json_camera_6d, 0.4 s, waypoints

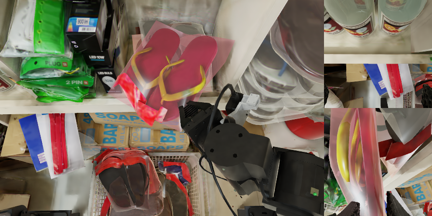R 49 0 446, -44 -56 70, 43 56 71, 24. L -428 -26 465, -1 -8 100, 100 -1 1, 94. Camera 1060, 1 -40 -92
{"right": {"position": [0.049, 0.000, 0.446], "rotation": [0.791, -0.612, 0.006, 0.428, 0.560, 0.710], "gripper": 0.024}, "left": {"position": [-0.428, -0.026, 0.465], "rotation": [-0.006, -0.997, -0.079, 1.000, -0.007, 0.009], "gripper": 0.094}}

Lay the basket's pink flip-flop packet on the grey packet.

{"right": {"position": [0.029, -0.059, 0.492], "rotation": [0.961, -0.254, 0.108, 0.077, 0.621, 0.780], "gripper": 0.000}, "left": {"position": [-0.428, -0.026, 0.465], "rotation": [-0.006, -0.997, -0.079, 1.000, -0.007, 0.008], "gripper": 0.094}}
